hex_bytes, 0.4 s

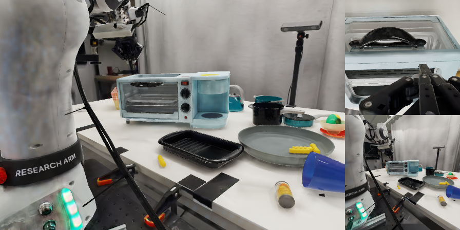R -158 35 876, 8 92 38, -96 -2 27, 0. Camera 286, -1 26 96, 100 4 0

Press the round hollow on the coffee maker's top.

71E5DD84A80C8D280BFF1
